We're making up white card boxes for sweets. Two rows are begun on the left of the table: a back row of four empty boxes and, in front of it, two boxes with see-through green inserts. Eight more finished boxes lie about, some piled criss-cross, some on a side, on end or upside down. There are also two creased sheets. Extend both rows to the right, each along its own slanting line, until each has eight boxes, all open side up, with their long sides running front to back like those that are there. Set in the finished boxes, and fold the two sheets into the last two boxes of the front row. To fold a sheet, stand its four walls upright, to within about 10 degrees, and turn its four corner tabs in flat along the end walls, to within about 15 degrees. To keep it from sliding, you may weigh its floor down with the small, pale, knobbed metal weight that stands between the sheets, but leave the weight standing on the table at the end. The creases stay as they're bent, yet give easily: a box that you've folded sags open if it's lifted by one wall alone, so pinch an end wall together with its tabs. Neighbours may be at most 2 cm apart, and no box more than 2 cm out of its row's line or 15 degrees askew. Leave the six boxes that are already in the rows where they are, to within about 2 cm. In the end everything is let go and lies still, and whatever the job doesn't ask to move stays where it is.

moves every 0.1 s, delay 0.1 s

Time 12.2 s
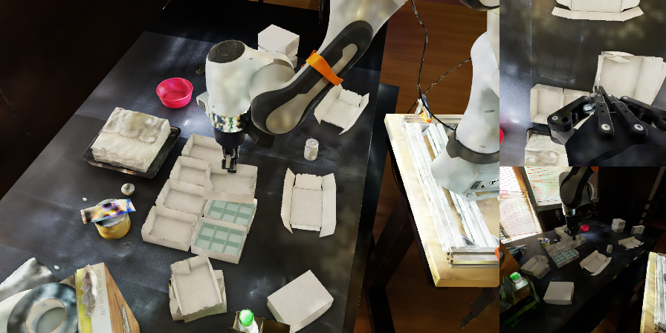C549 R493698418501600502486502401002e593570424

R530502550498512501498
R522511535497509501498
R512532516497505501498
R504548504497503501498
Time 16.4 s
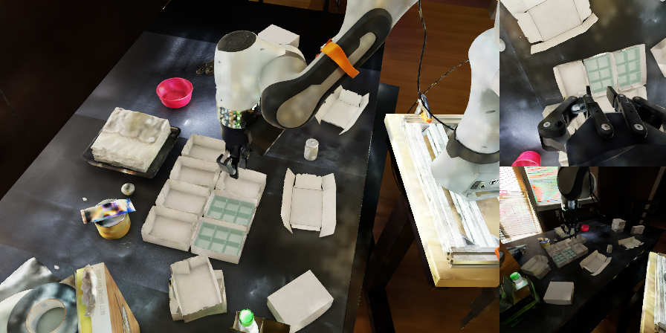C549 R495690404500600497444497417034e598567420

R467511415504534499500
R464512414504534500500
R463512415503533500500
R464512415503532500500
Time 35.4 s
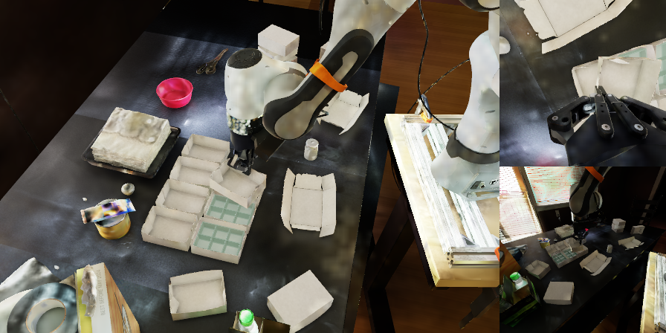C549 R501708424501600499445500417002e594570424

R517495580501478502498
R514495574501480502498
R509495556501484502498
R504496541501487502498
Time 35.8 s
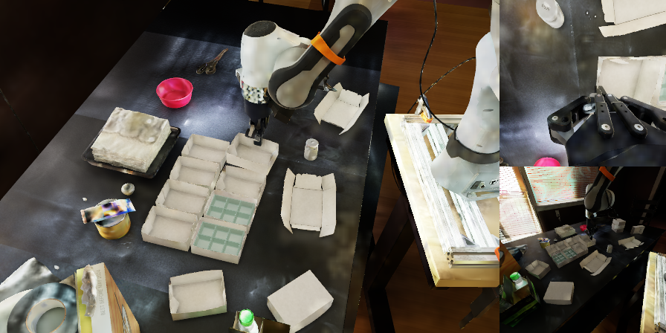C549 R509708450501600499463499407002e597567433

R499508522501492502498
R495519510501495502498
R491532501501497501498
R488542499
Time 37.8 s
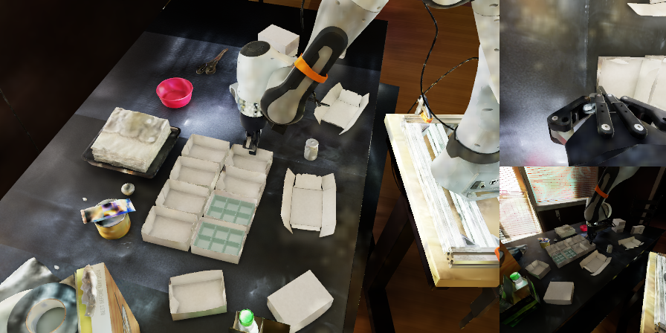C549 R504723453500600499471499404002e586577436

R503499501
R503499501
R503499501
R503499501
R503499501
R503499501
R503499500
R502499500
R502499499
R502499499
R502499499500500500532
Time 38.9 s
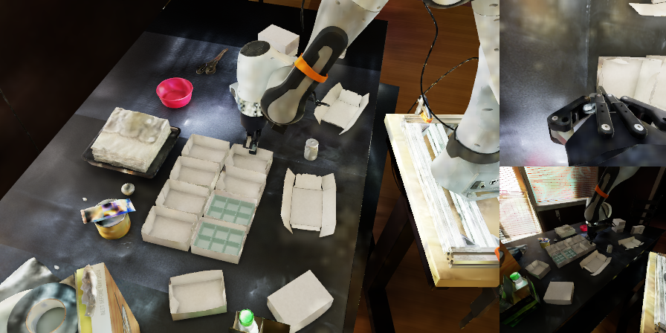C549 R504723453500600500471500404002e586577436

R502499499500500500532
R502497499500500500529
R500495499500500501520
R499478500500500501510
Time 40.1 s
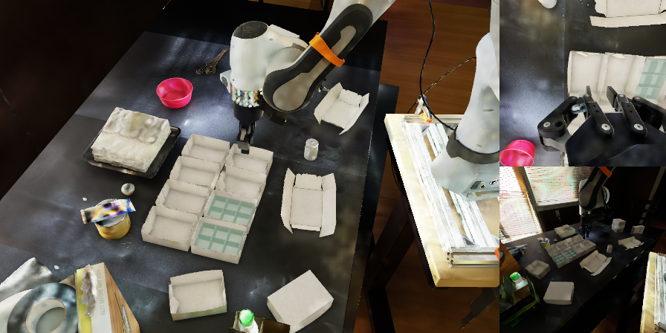C549 R499703435498600499479499402034e596568430

R457505414501489498500
R455507415501489498500
R453507416501490498500
R452508415501490498500
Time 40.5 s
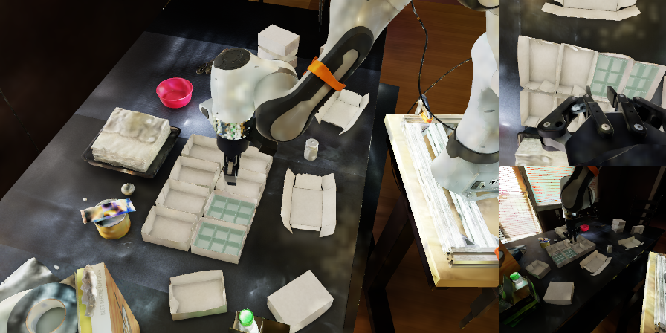C549 R490701408498600499491499400034e591573422

R452508413501490498500
R452508412501489498500
R452509411501489498500
R452510413501489499500
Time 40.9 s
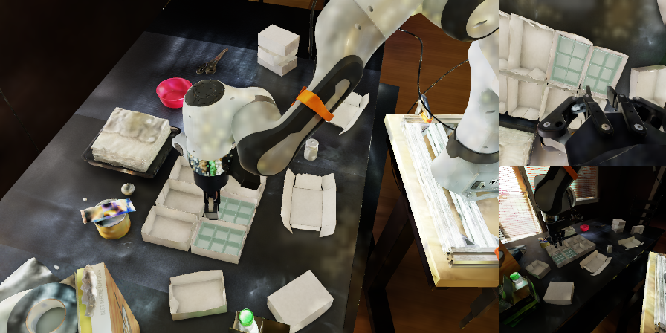C549 R479701383499600499503499400034e583582413

R453511414501490499500
R460511431501492499500
R467512446501494499500
R477511468501497499500
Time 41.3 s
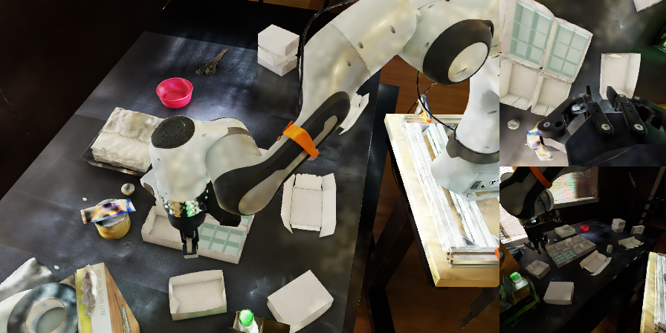C549 R469701360499600499513499401034e576596404

R484510483
R490508491
R494506493
R497505493
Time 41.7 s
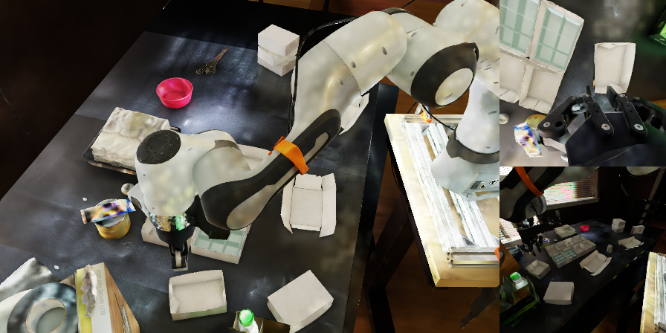C549 R465703355499600499514499401034e573605401

R497503493
R496500493
R496496495
R497495498
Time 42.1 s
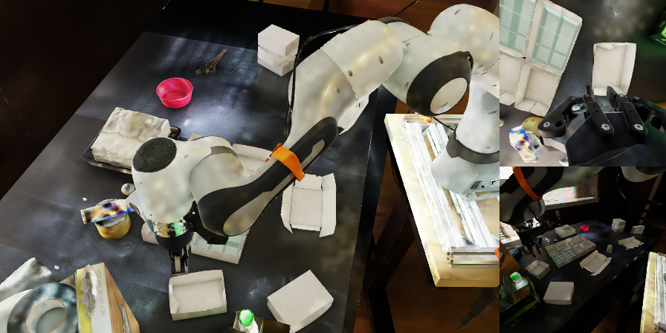C549 R465705354501600500514499401034e572608400

R498496501
R500498502
R501500502
R502501501
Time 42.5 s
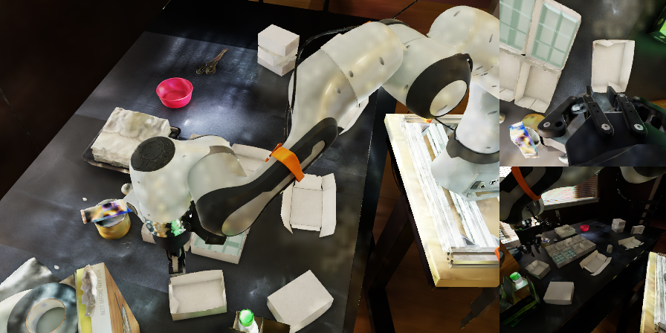C549 R464703354500600500515500401034e572609400

R502501500
R503501500
R503501500
R502501500
R502500500
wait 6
R506499501
R512500502
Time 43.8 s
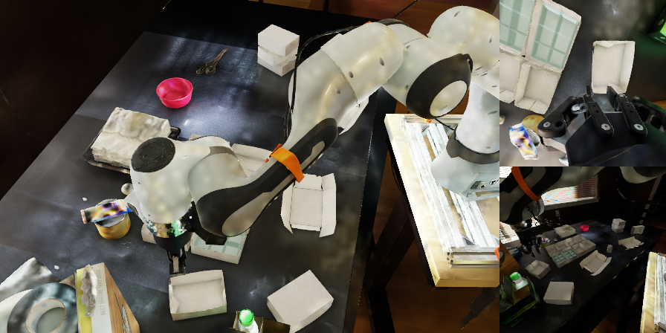C549 R465704354500600500514500401034e572609400

R518513503500499500500
R522525504
R518541503
R512551502
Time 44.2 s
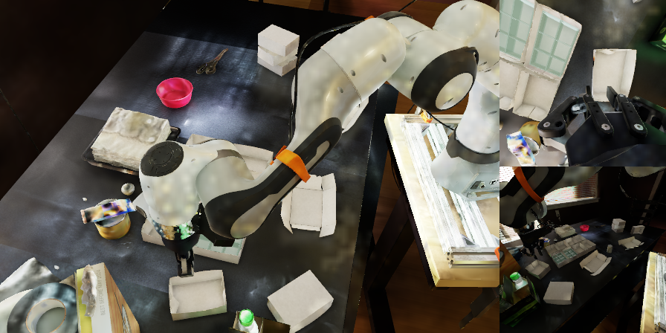C549 R469708354501600500515500401034e573606400

R505547501
R499541498
R495526496
R494514495499499503500
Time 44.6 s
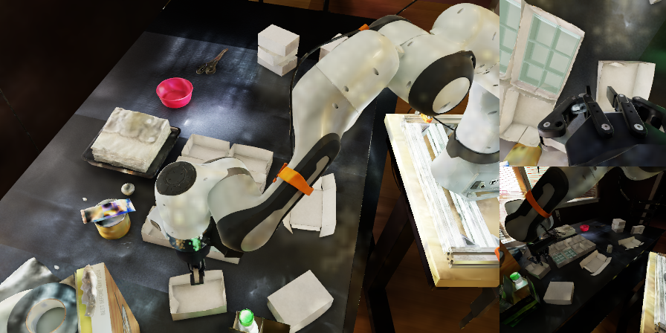C549 R473721356503600501515500401034e572607400

R493506494499499503466
R493502495499499503466
R493502495499499502470
R494502496499500502479
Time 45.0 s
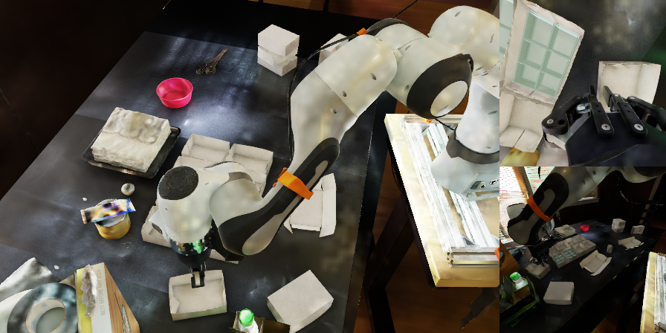C549 R473723356502600500515500401016e572609400

R495502497499500502489
R496501497
R497487498
R498474499
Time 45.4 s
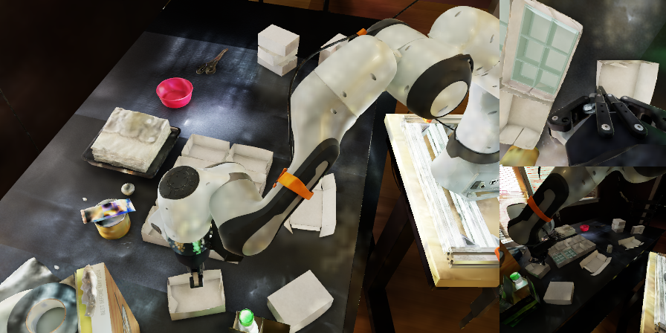C549 R472723355500600500515500401002e572608400

R500457504
R504444509
R514451528501502498498
R524463545501504496498
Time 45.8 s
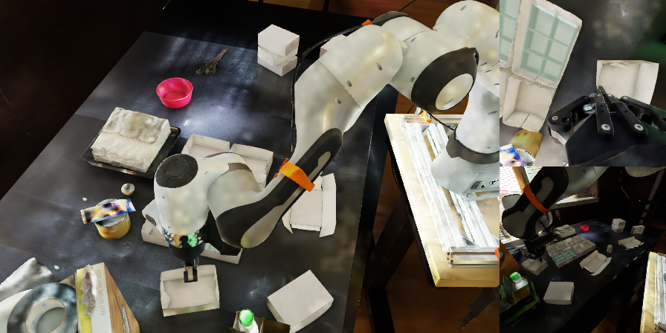C549 R469714355497600499515499401002e573604401

R535480568501506496498
R542490583500508496498
R547494592500509497498
R550494595499509498498
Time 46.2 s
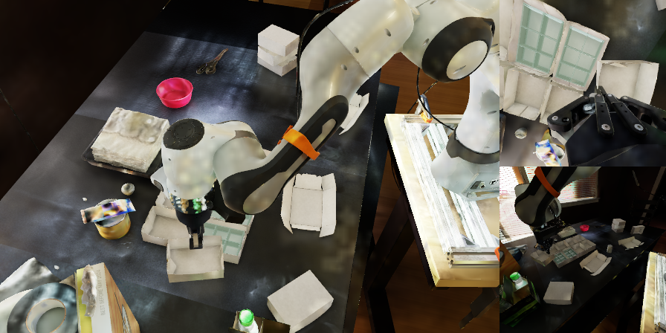C549 R473708373498600501508501400002e577592407

R552492593499509498498
R553491591498508499498
R552490589498508499498
R550491587498508500498
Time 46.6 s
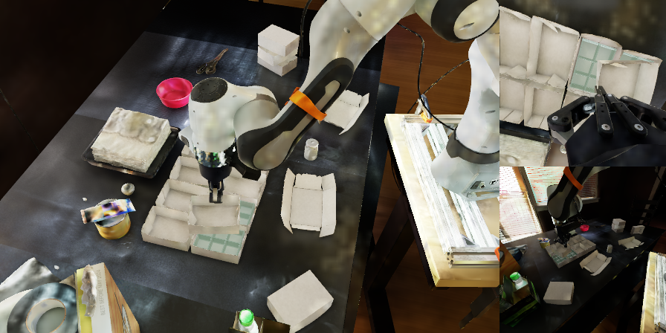C549 R484709403500600501498501400002e584580418

R548491586499508500498
R547491584499508500498
R545492583499508500498
R543492582498508501498
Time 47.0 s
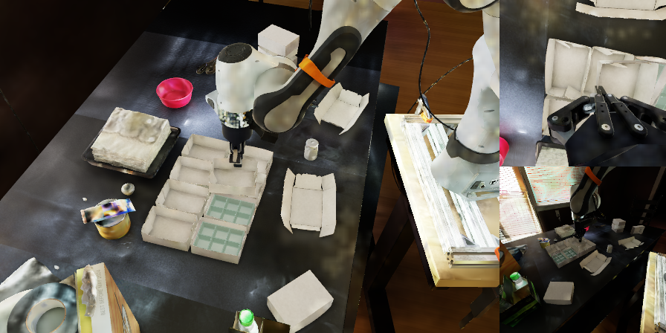C549 R496708432501600501488501401002e590573427

R541492582498508501498
R539493583498508501498
R535493577499508501498
R532493570499507501498
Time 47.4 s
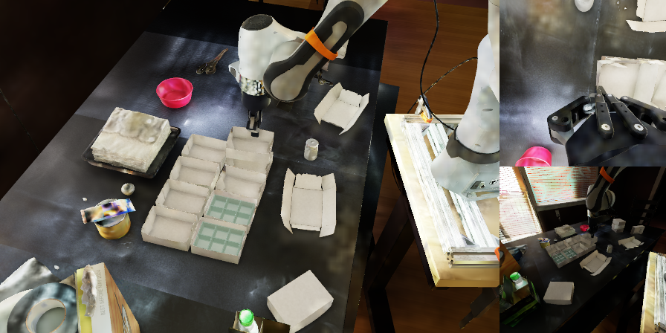C549 R507708460501600501478501403002e595569435

R524494552499505501498
R518495537498503501498
R510505517
R504515505
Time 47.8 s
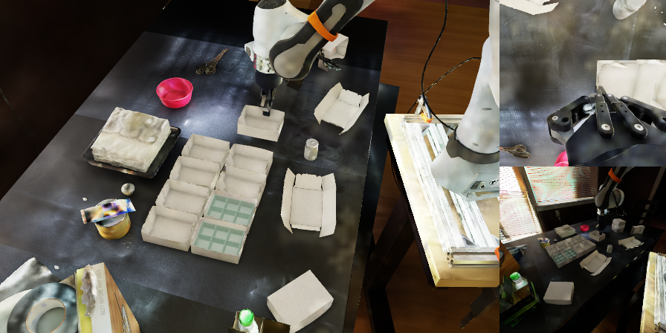C549 R515708479501600501471501404002e598568441

R500529496
R497540493
R491540488
R485534484
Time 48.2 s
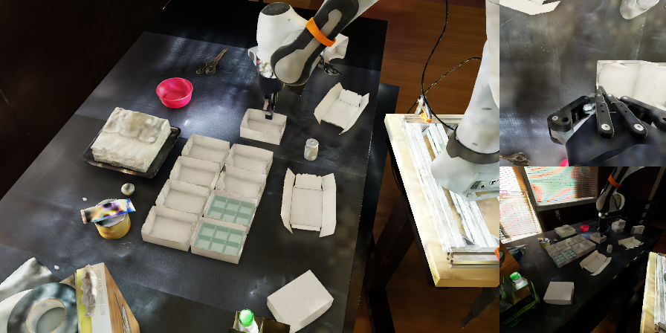C549 R517715479500600500470500404002e595570442

R482523484
R479514485
R482507490
R486503493
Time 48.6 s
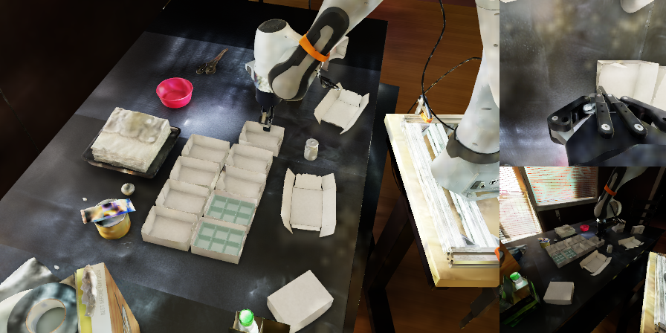C549 R515722476501600500472500404002e590574442

R489501495
R490501496
R491501496
R491501495
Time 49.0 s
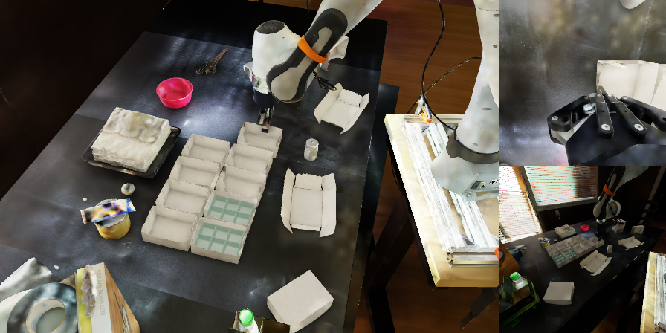C549 R514723475500600500472500404002e589575442

R493501496
R495501497
R498501499
hold
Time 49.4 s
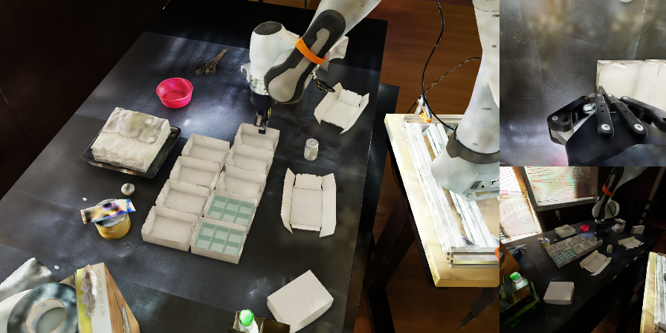C549 R512723474499600500472500404002e589576442

hold
R502499501
R502499500
hold
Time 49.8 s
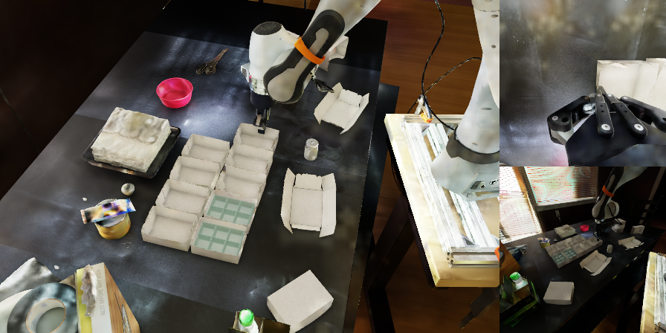C549 R511723474499600500471499404002e588576443

R502499499
R502499499
R502499499
R502499499
R502499499500500499532
R501499499500500499532
R501497500500500500529
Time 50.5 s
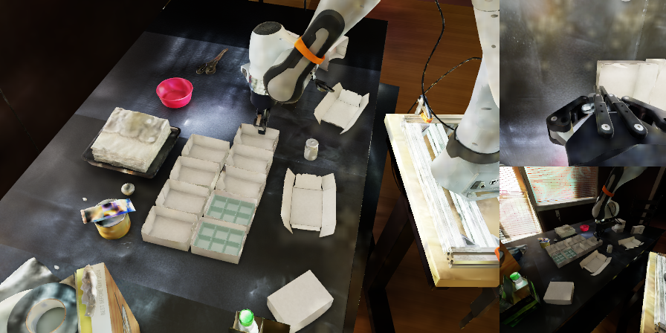C549 R512723474500600499471499404010e588576443

R500495500501500500520
R500478499501500500512
R500461499
R503453484500497502508
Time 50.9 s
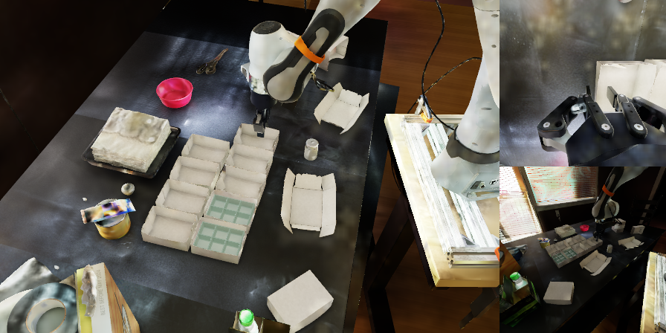C549 R512722474500600499471499404036e590575442

R508452470499494503507
R517466443498489506511
R525480421497484508506
R529491407497481510511
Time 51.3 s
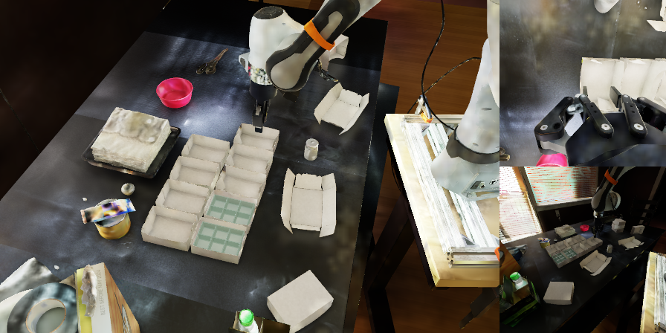C549 R511710464497600496477496403047e597568439

R530496403497481512506
R530497405497481513513
R529496408498481514508
R528495411499481515513
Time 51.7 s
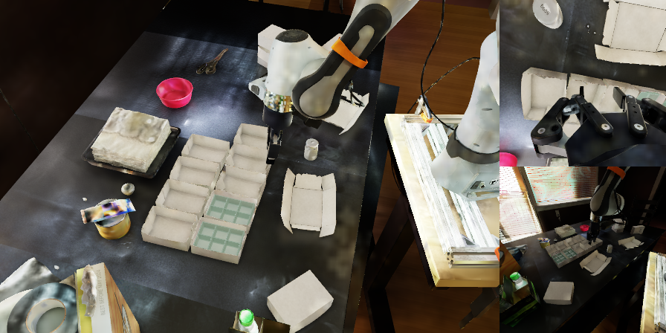C549 R517710433490599489497489401059e604563433

R527494413500481515507
R526494414500481515511
R525495415501481515506
R523495417501482516511
